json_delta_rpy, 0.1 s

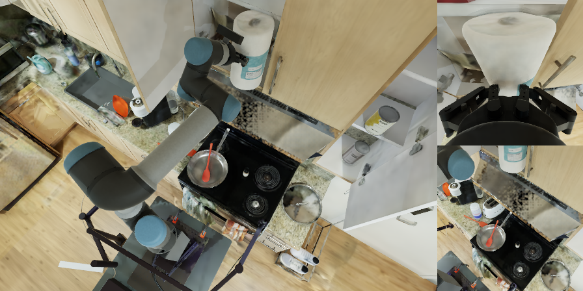R 690 -19 1162, 78 -15 -61, -19 -98 -1, 41. Camera 11 -308 1825, 40 23 -89, 49 -87 0

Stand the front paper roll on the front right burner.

{"arm": {"position": {"x": -4.0, "y": 0.8, "z": -0.1}, "grip": 0.02}}
